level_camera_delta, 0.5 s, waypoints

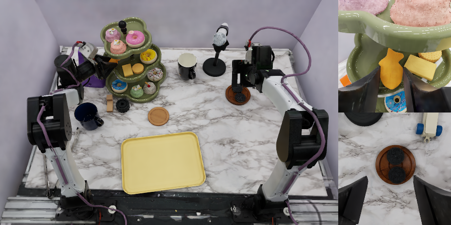R 298 823 639, -3 71 71, 100 0 4, 75. L -228 778 699, 71 1 70, 70 1 -71, 35. Camera 955, 0 86 51, 100 0 0

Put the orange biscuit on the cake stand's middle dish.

R500500500500500500499 L506509502499499500465
